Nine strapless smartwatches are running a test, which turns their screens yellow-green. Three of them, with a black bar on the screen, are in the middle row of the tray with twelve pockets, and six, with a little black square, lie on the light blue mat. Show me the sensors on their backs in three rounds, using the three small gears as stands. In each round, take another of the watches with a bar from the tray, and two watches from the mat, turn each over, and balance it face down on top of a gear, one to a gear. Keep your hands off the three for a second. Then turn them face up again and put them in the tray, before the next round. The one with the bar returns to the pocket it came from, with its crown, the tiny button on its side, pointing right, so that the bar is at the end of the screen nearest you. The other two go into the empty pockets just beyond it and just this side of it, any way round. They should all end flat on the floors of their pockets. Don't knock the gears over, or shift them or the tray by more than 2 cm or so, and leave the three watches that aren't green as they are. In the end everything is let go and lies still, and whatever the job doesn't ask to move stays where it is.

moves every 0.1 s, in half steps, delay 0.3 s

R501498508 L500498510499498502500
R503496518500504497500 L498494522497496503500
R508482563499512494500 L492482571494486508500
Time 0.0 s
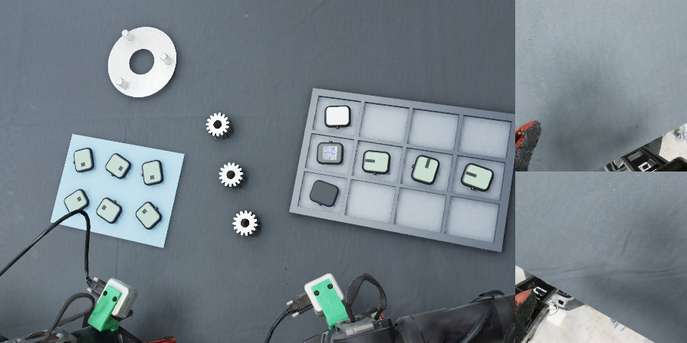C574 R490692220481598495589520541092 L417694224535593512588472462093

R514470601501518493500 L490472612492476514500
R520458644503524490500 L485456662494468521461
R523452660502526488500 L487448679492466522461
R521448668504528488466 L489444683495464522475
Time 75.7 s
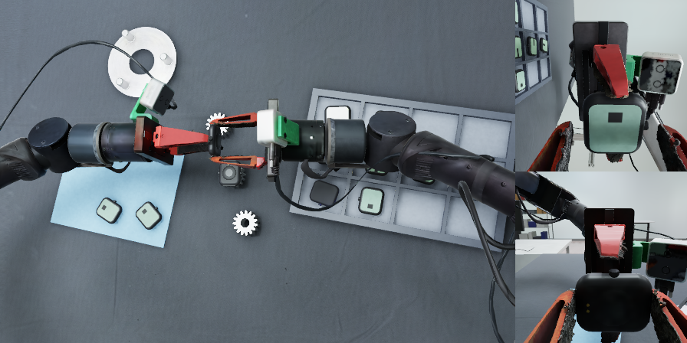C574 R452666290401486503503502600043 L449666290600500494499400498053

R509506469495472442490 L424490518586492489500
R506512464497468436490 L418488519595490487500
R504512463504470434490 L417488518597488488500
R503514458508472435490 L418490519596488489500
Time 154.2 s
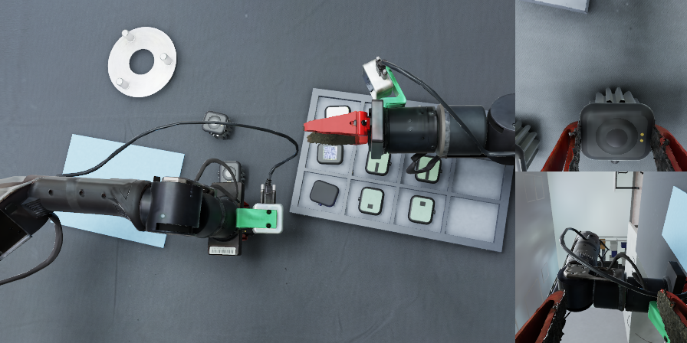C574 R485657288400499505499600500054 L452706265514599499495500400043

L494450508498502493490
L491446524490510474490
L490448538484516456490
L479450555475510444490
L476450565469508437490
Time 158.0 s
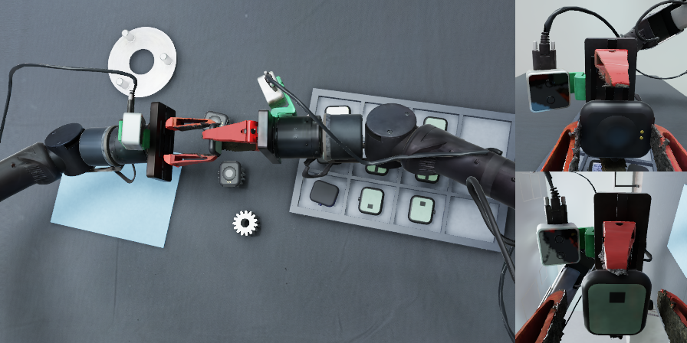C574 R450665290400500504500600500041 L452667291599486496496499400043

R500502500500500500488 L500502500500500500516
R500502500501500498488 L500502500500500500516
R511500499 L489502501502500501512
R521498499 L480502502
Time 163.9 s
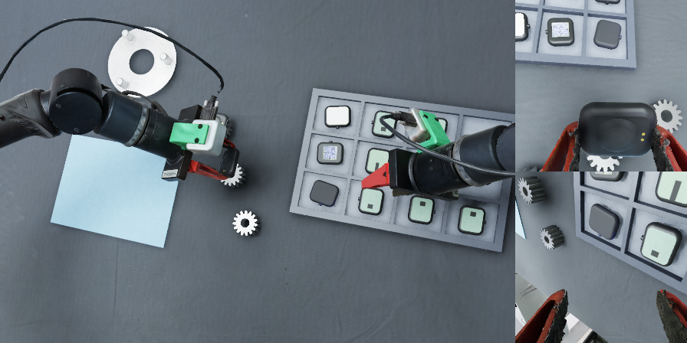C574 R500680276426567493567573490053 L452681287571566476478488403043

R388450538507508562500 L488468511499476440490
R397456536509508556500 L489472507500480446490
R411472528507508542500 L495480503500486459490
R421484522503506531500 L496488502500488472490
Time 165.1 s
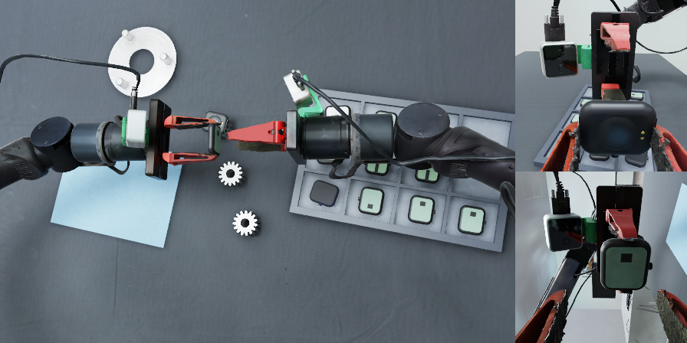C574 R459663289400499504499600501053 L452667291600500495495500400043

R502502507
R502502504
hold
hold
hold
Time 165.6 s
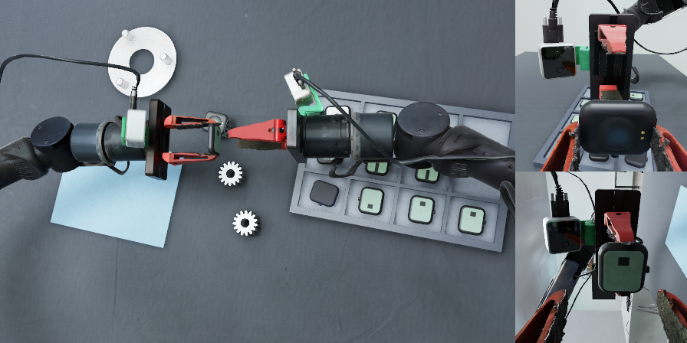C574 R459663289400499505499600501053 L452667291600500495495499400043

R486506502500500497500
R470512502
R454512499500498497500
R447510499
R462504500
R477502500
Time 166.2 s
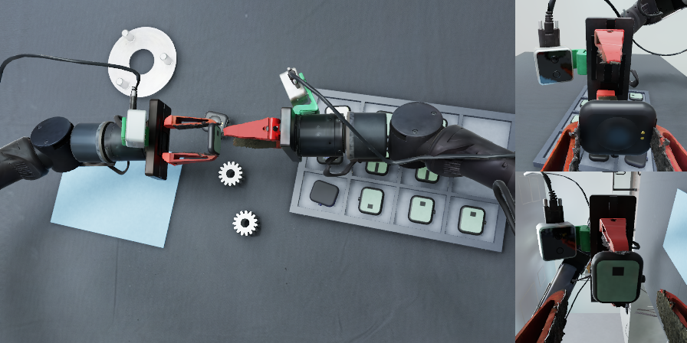C574 R455665290400501506501600500053 L452667291600500495495499400043

R493502499500500500470
R498502499498500499470
R498502499498500499483
R498500499500500500488
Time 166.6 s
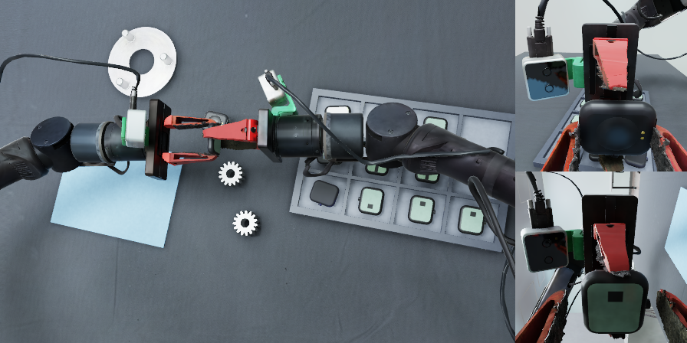C574 R450665290400501505501600500041 L452667291600500495495499400043

R498500499500500500488 L500500500502500501517
R498500499500500500488 L498500499502500501517
R510500498 L489500501500500500512
R518498497 L480500499
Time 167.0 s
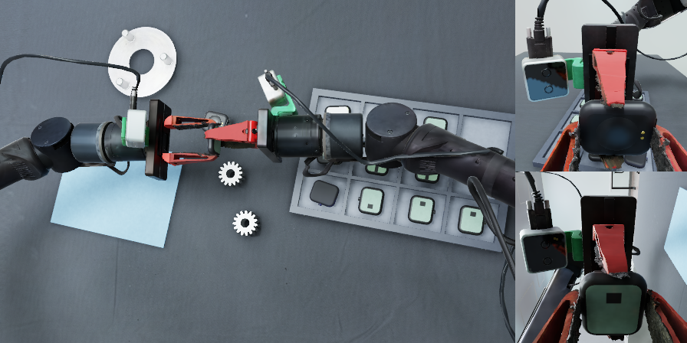C574 R450665291400501506501600499037 L452667291600500495495499400046

R540502498499500494490 L468504505495500506500
R562504499499500489490 L463508508487500513500
R596514502498500470490 L470512515471506533500
R619518508496502453490 L479518517454510551500
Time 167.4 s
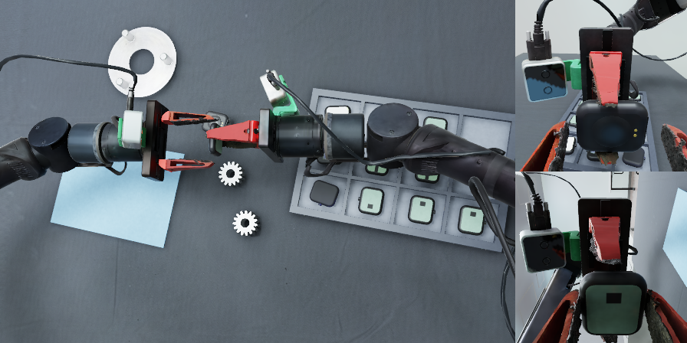C574 R452666290400503506503600498037 L449667291600501494494497400058

R644520515498504439490 L489514527453508565500
R655522514497502433490 L497514529452506572500
R660524515498502432490 L503510528464498574500
R658524514497504431490 L507510526471492574500
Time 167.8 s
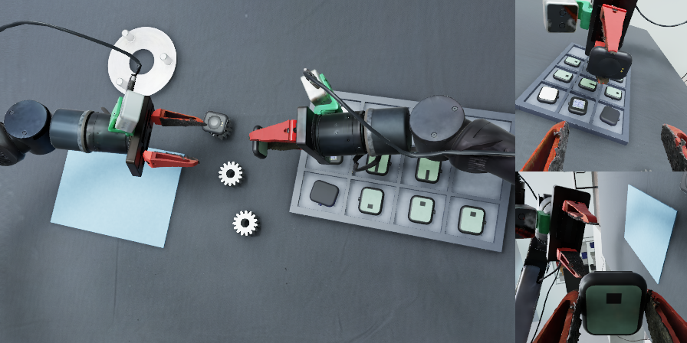C574 R472673290406533504532594491037 L443673292594531484497461408058

R655524511495504432490 L508512525482480573500
R652522512495504432490 L509514527492470573500
R651524513495506432490 L508514519502458571500
R651524516497508433490 L509514517510450567500
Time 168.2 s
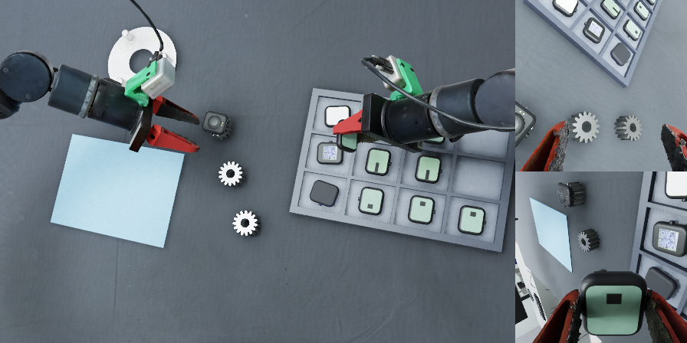C574 R502680292432574502573567486037 L441679298567571478533445423058

R641524513496508438490 L509512515515448558500
R628522510497506443490 L510512513517446552500
R596524508498504458490 L514520508516456538500
R566528507499502469490 L520528503513470526500
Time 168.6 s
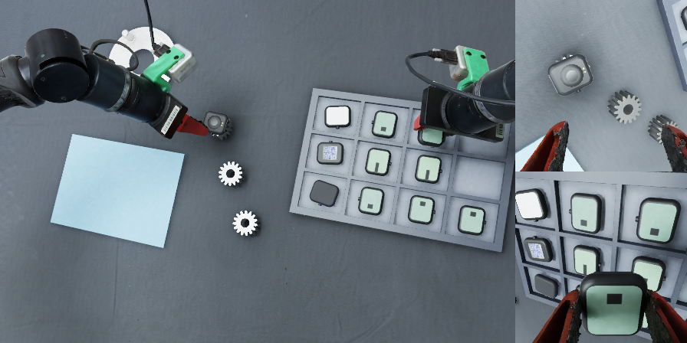C574 R532686293474596501595526481037 L438683303529596499581475446058

R536528503498502480490 L514532498506482515500
R520528498498502490490 L511532496502492507500
R508516499 L506522499
R504510498 L503514500
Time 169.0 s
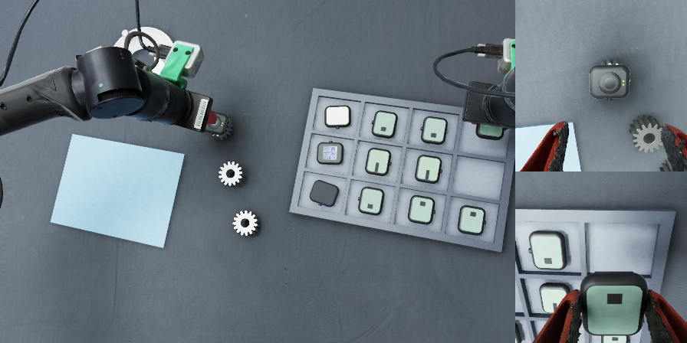C574 R547691295497600501598503478037 L439686305506599512595498468058

L503508500
L504504498
L504504498
L503504500
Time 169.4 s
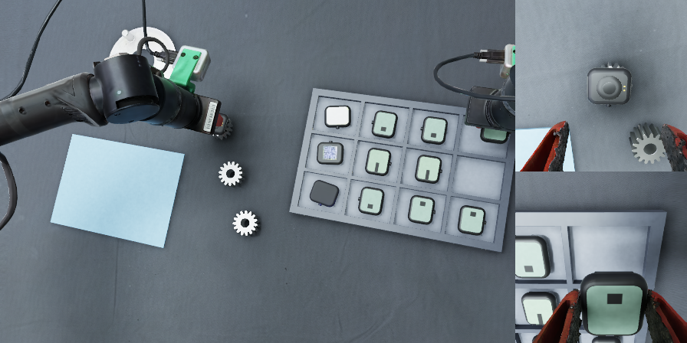C574 R548694294499600500598501478037 L440689305505599513595499470058

hold
hold
hold
hold
R500512503 L499514502
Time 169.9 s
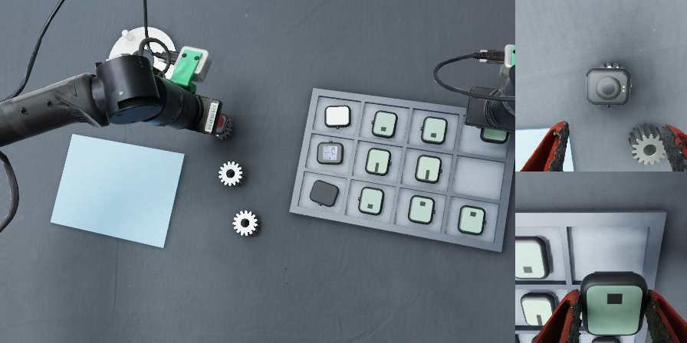C574 R548694295499600500597501478037 L440689305505599513595499470058

R500528503 L499528504
R497554500 L498556506
R496570499497498500490 L501572508
R495564496 L502570501
R495552496 L504556498
R497530497 L506532499
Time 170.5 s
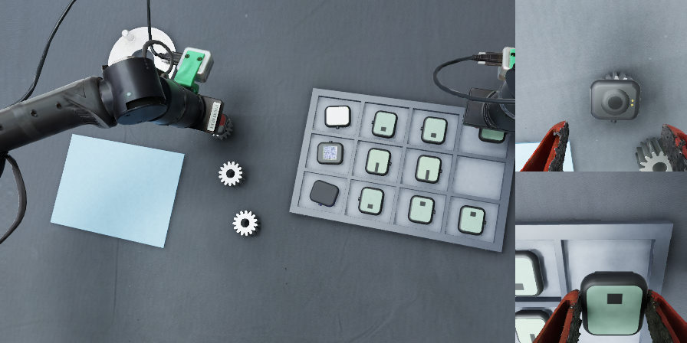C574 R549702296499600501597501477037 L439698308504599514595500470058

R498516499 L506516499
R500506500500498500514 L503506500500502500471
R500502500500498500509 L502502501500502500471
R500500500500498500505 L500502500500500500483
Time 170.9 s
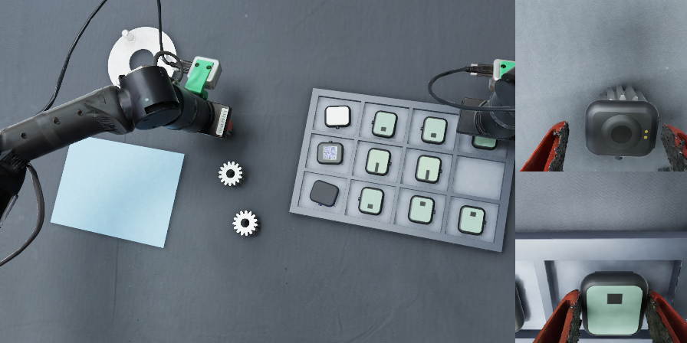C574 R548709295499600500597501477037 L439706308504599512595500470058

L500502500500500500487
R498488499 L500492500500500500487
R498476499 L500484497500500500487
R490460497501500506500 L499464494500504497490
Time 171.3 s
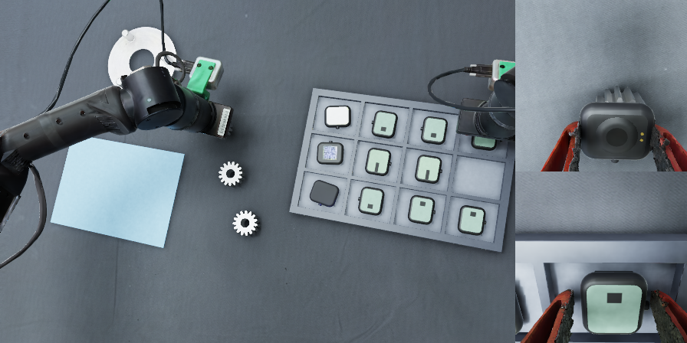C574 R548709295499600500598501478046 L439706308504599513595500469043

R483446499501500511500 L499448494498510493490
R448440494502498530508 L497446497495528478490
R415440491504496547508 L501450496489546463490
R388436490505494561505 L496452492487554449490
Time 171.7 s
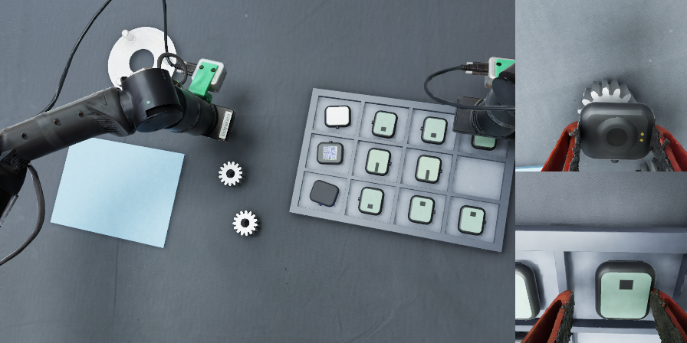C574 R545704295495600500598505479045 L441702305507599511594497466043

R378432489506494566500 L493452492489556440490
R375430490506494569500 L492452494493550435490
R374432488506494569500 L495454493495542432490
R373434486507496567500 L500458490504530431490
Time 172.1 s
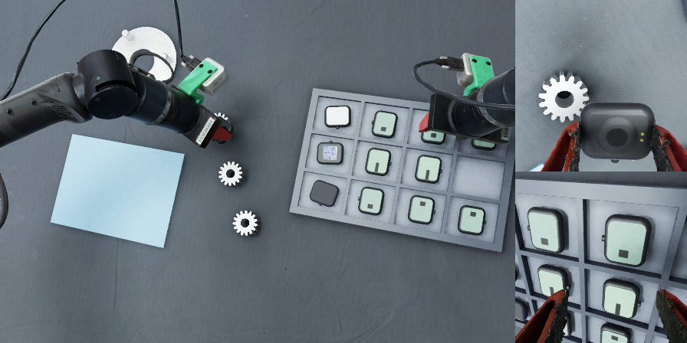C574 R523692294456590502589543484053 L446692300542590491563464431043

R371438482506496566500 L501464486508522429490
R369440482505496568500 L499464482516514428490
R364440484506496569500 L501466486523504429490
R370446480506494563500 L499466479532496431490
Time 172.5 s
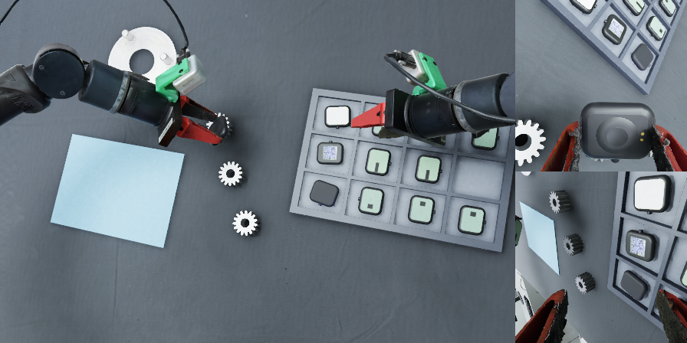C574 R497677293419558506558581492053 L449681297576559475514447416043

R380452481503494557500 L500466477538490430490
R397466484501496544500 L499472476537488438490
R412480488499498533500 L501478480535484446490
R438494494499500520500 L501484483527486460490
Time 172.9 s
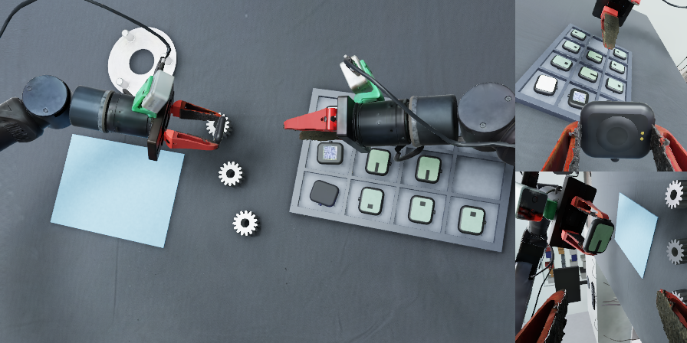C574 R473665291401516506516599500053 L451671294597517484489472404043

R457504496497500510500 L501488486517490473490
R477504500 L499494492510494485490
R490502500 L499494494503498493490
L500494497
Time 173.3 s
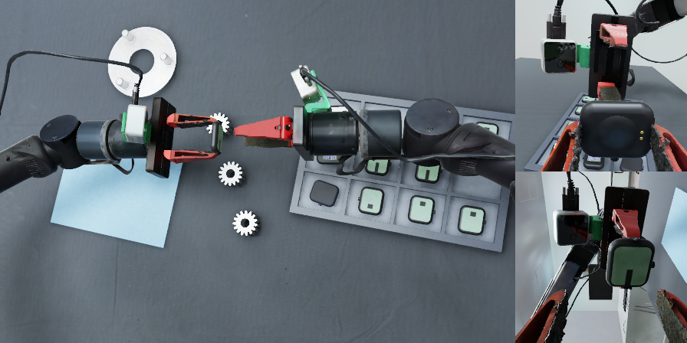C574 R460663290400501505501600501053 L452668292599490495495497400043

L500494497
L498494499
L498494499
L498496499
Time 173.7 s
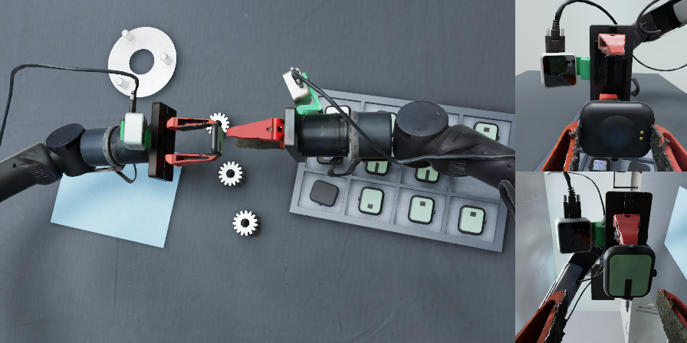C574 R459663289400500505500600500053 L452668291599487496496499400043

hold
hold
hold
hold
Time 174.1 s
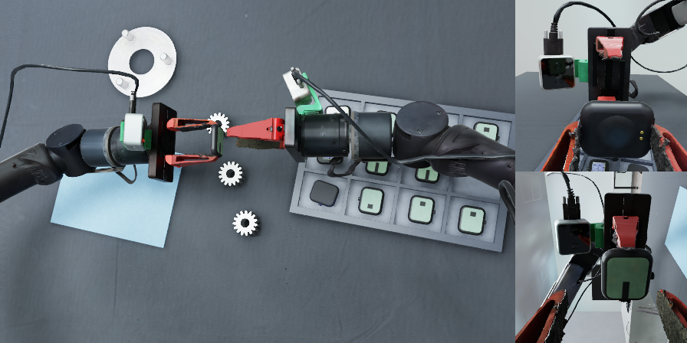C574 R459663290400500505500600500053 L452667291599487496496499400043

hold
R487508500
R473516502
R460516499500498500500
R453514498
R466506498
R478502498
R491500498501498498471
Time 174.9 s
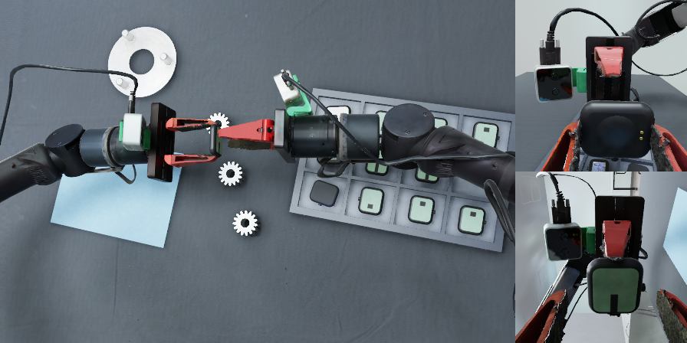C574 R453666290400500505500600500053 L452667291599487496496499400043

R496500499501500498471
R497500500501500498483
R499500502501500498488
R500500503501500498488 L500498500500502500517
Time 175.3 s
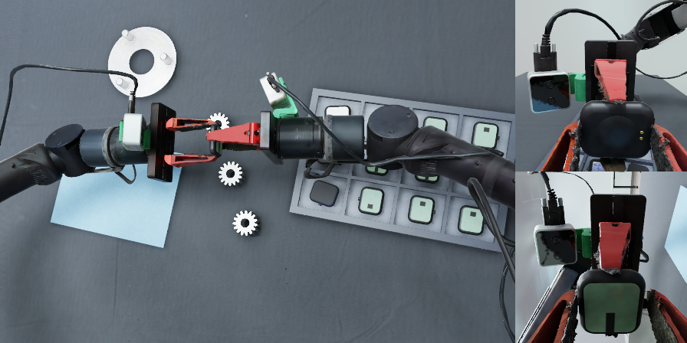C574 R450666290400500505500600500037 L452667291599487496496499400043

R500500500501500498488 L500498500500502500517
R508498499 L490500502500500500512
R520498498 L481502505
R542502495498498496490 L457502506
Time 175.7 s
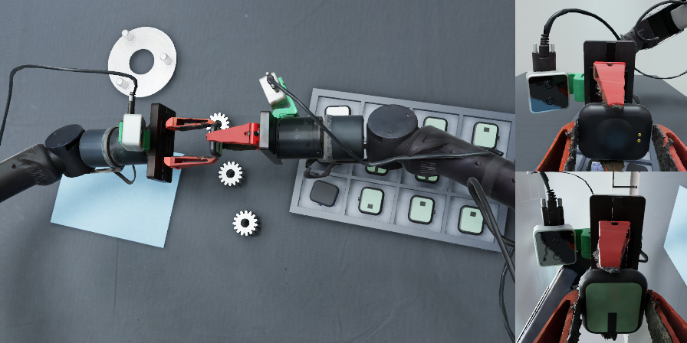C574 R450667290400501505501600500037 L452667291599486495495499400057

R563506494496498489490 L435504507
R602516492492496465490 L400506510
R627520489488492447490 L375506512
R658522491493494433490 L364508516
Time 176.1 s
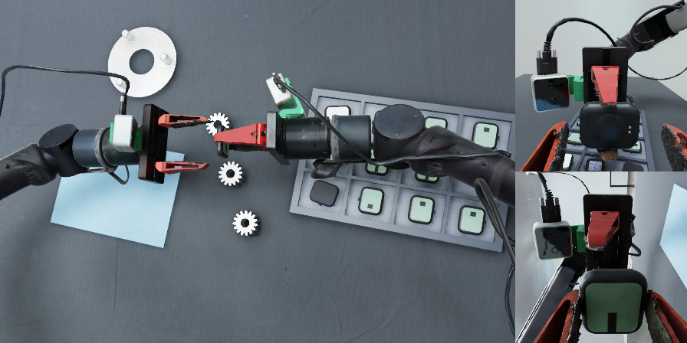C574 R456668289400505504504600497037 L446666290599485495494499400058

R672528489493494425490 L365508518502496504500
R675528486496496425490 L392506513
R672526487497498423490 L417506511
R665526486500502426490 L451504507
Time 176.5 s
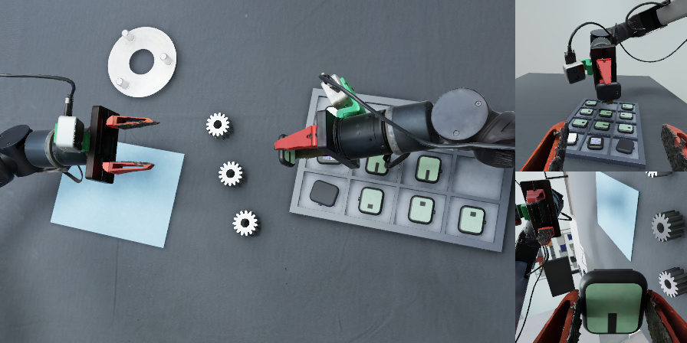C574 R483675285412548495548587488037 L423666292599484494494499400058

R659524487502504427490 L473504504
R646524484503506433490 L490504502
R633520484505508440490 L494504501
R612518485504508450490 L496504502
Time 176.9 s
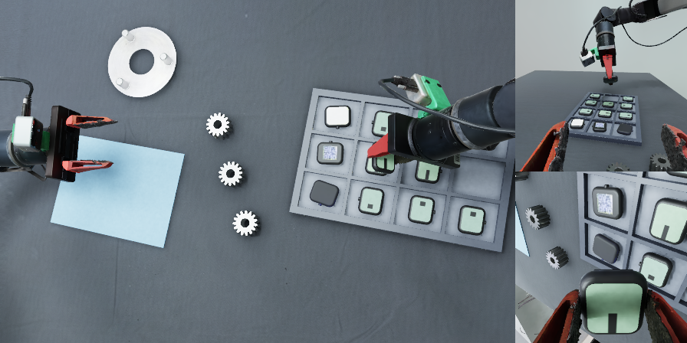C574 R515683282450586494586549486037 L412666293599485495495499400058

R598516486504508457490
R568522488502508466490
R546528488501506473490
R522530489501502483490
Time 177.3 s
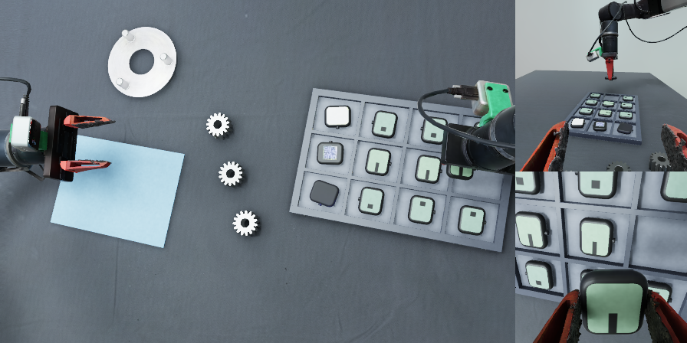C574 R538687281485599499597515482037 L412667293599485496495499400058

R509528492499502489490
R502518494
R498510496
R500504497
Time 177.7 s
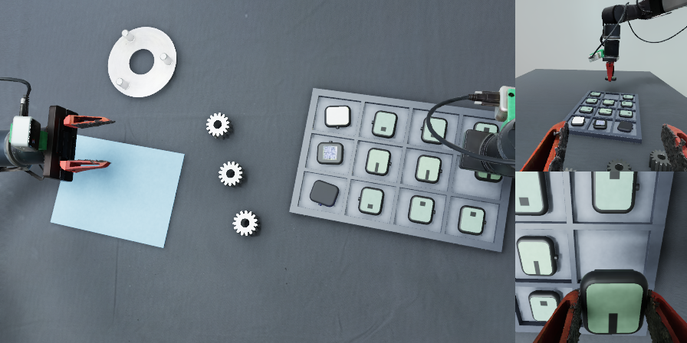C574 R545692280498600501597502478037 L411667293599486495495499400058

hold
hold
hold
hold
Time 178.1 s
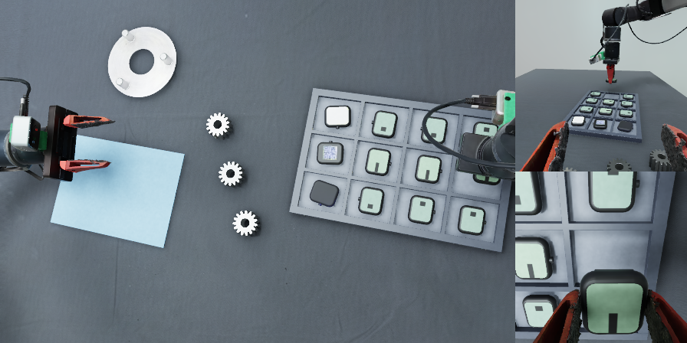C574 R545694279499600501598501478037 L411667293599486495495499400058

R501514498
R501528498
R500552497
R498570499
R497566497
R497552497
R499530502
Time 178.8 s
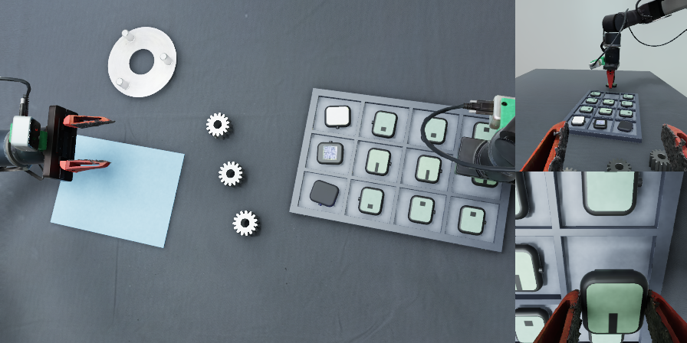C574 R545702279500600501597500478037 L411667293599486495495499400058

R500514503
R500504503500498500514
R500502503500498500509
R502488501500500500505
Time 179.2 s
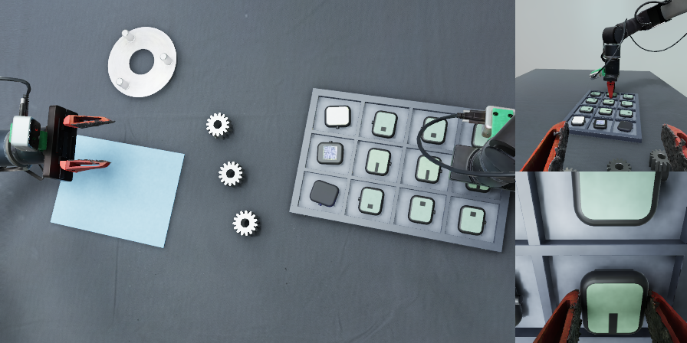C574 R545709278500600500597500478037 L411667293599486495495499400058

R502476501
R495452506
R487430513
R465404531
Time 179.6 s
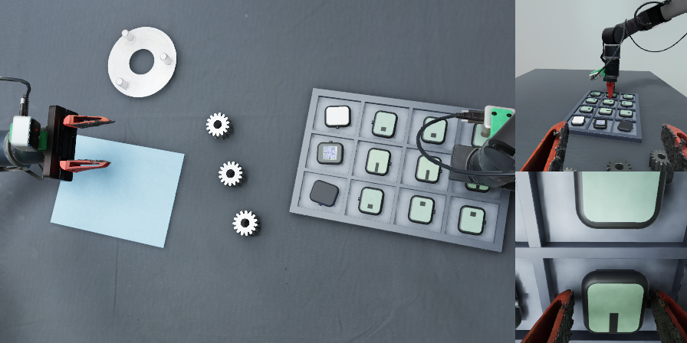C574 R544709278500600499598500479046 L411667293599486495495499400058

R445386543
R428380552
R420382552503496503500
R436406541
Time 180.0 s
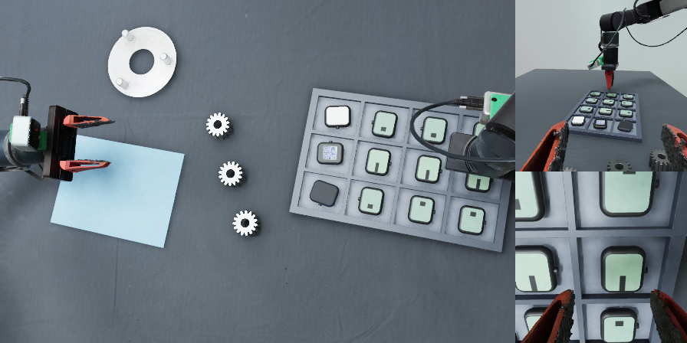C574 R540692282501600498597499476046 L411667293599486495495499400058

R453426534
R474456520
R486478512
R496490505
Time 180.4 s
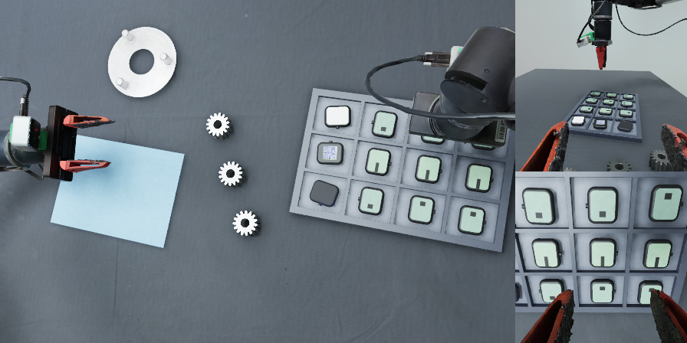C574 R527674290500600500598500478046 L411667293599486495495499400058

R500494503
R500496500
hold
R500496500
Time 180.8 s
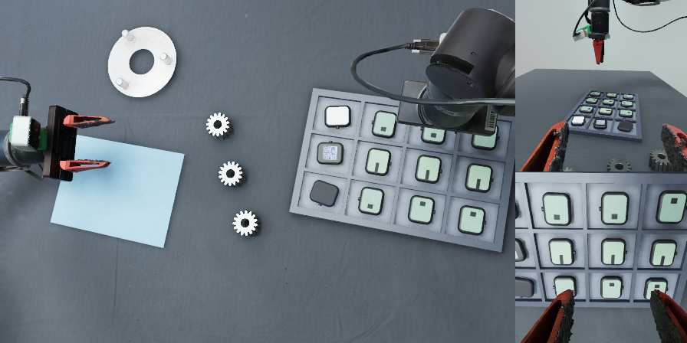C574 R525672291500600500598500479046 L411667293599486495495499400058

hold
hold
hold
hold
hold
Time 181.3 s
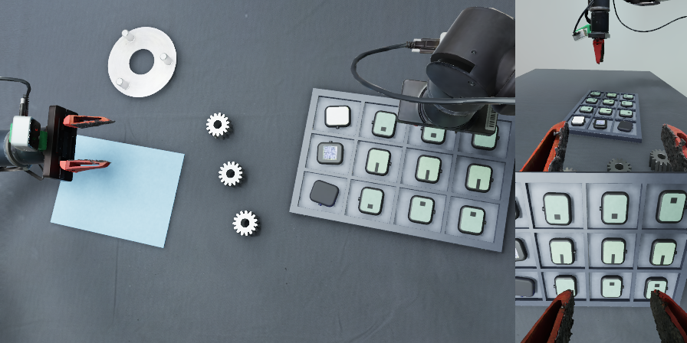C574 R525671291499600500598500479046 L411667293599486495495499400058

hold
hold
hold
hold
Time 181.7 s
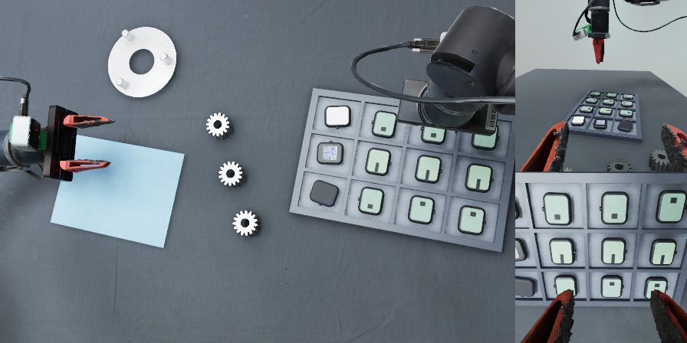C574 R525671291499600500598500479046 L411667293599486495495499400058

hold
hold
hold
hold
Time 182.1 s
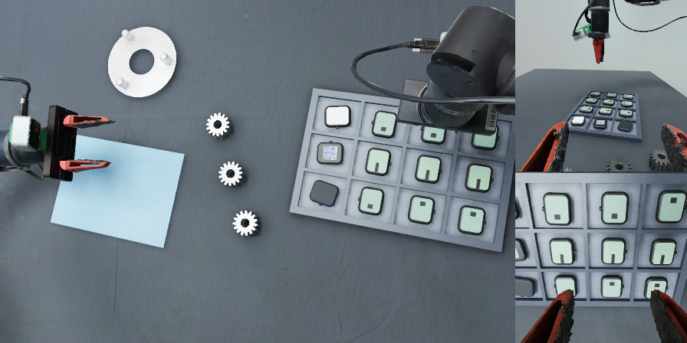C574 R525671291499600500598500479046 L411667293599486495495499400058

hold
hold
hold
hold
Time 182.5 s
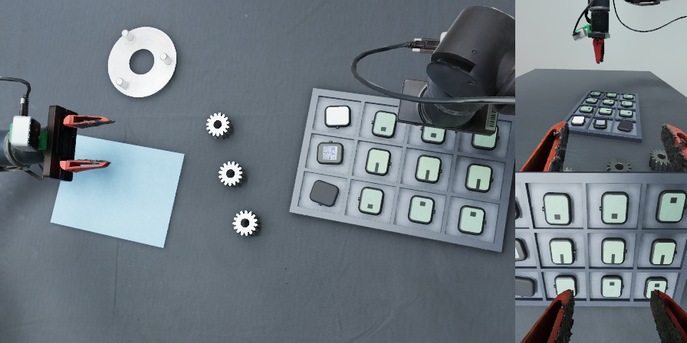C574 R525671291499600500598500479046 L411667293599486495495499400058

done
